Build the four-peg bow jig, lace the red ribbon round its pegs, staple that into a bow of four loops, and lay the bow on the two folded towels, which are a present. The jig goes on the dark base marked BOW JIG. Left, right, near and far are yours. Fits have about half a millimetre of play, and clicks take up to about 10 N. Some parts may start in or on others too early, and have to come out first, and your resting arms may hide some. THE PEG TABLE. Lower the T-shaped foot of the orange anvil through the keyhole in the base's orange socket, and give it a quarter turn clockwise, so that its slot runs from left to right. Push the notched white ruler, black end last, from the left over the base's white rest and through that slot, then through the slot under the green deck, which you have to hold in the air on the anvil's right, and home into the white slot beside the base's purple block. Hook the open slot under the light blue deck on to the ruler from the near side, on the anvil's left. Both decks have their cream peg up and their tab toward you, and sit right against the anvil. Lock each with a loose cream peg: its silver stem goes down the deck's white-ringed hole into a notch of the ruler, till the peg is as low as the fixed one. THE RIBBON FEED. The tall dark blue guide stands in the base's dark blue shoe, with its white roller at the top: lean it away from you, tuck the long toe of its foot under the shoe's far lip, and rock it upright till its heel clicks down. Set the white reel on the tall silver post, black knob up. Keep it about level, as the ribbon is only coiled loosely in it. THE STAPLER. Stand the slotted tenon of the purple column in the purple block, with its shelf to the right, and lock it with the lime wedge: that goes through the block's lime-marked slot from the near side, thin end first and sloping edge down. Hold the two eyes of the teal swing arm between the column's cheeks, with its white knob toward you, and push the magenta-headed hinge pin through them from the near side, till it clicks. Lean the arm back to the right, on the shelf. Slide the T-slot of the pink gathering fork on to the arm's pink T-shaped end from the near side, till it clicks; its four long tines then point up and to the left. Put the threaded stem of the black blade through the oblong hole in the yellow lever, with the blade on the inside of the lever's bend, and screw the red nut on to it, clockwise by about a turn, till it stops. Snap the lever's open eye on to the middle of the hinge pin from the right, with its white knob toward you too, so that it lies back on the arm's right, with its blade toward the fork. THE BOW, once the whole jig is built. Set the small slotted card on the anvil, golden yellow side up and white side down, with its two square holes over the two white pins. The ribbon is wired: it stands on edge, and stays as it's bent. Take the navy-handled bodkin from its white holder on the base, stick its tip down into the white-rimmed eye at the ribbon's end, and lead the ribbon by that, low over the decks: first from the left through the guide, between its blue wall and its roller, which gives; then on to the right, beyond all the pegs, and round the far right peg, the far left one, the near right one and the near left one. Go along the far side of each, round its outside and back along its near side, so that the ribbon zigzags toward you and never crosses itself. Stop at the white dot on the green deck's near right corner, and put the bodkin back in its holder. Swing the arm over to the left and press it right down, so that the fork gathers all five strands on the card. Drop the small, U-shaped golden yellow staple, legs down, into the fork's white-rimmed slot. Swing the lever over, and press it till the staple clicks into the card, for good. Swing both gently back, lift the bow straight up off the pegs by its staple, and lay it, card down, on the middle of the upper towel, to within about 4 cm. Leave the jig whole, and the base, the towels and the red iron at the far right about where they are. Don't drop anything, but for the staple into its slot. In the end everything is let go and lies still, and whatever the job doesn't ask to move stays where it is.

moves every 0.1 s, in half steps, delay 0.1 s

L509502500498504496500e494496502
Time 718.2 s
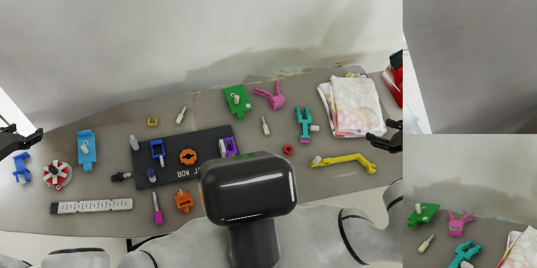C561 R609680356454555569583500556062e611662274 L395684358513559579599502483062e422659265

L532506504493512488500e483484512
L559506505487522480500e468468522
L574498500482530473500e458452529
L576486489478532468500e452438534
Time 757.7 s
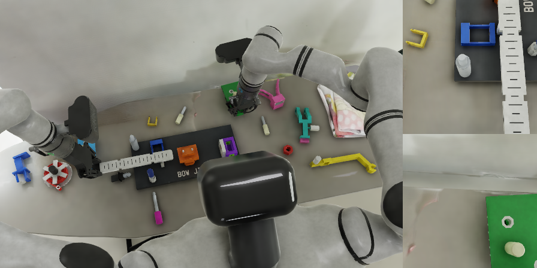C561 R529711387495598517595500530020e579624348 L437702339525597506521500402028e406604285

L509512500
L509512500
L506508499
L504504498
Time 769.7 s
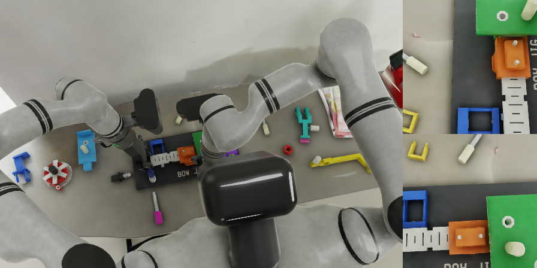C561 R507703341495598517597501523020e557603346 L469705346524597505522500402027e416608303

L512502503
L512500502
L507500501
L504500500
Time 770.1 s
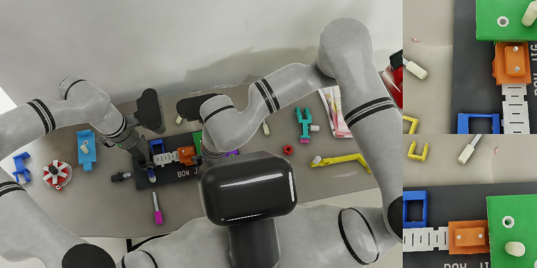C561 R507703341495598517597501523020e557603346 L470705346525597506522500402027e416608304

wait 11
R497502499
R495502498499500498490
R495500498
R495500498
R496500500 L503500501500500500514
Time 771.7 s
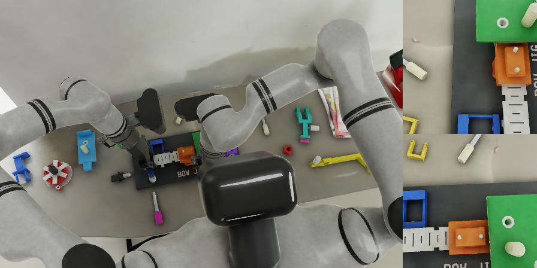C561 R507703341496598517597500522020e556603346 L471705346525597506522500402027e417608304

L503500501500500500505
hold
hold
hold
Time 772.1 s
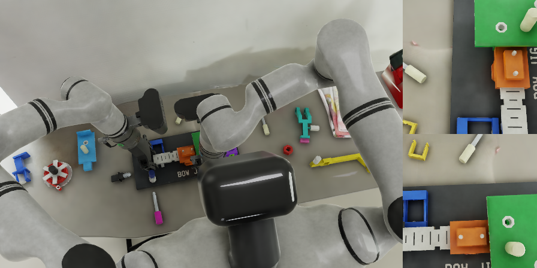C561 R506703341496598517597500523020e556603345 L472705346526597506521500402032e417608304

hold
hold
L496492500
L496484500
L497482499
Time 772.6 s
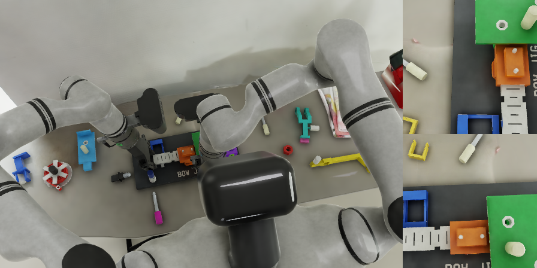C561 R506703341496598517597500522020e556603345 L471705346525597506522500402032e417608304

L498484501
L497486499
L498486501
L497488499
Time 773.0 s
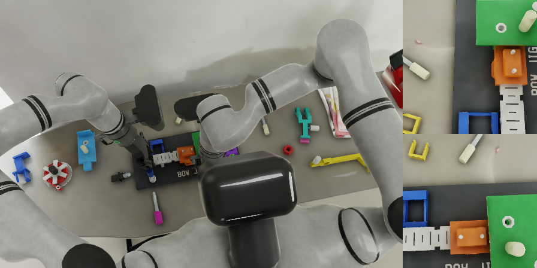C561 R506703341496598517597500522020e556603345 L470702346525597506522500402032e416606303

L500490500
L500490500
L500488500
L499488498
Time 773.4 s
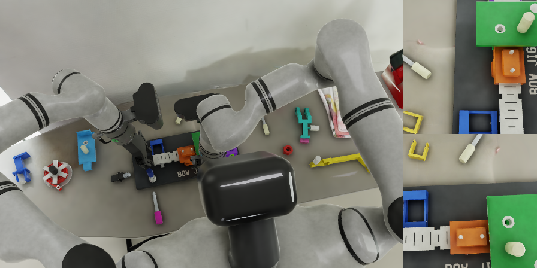C561 R506703341496598517597500523020e556603345 L469700346525597506522500403032e416605302

L499490498
L500490500
L500488500
L500488500
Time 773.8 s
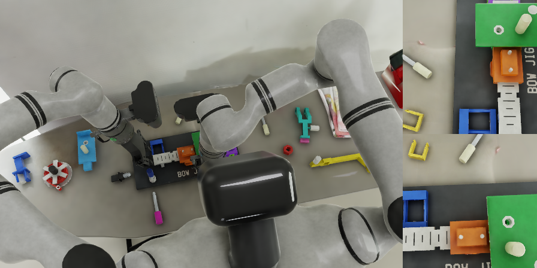C561 R506703341496598517597500523020e556603345 L469698346525597506522500403032e415603302

L500490500
L500490500
L500492500
L500494500
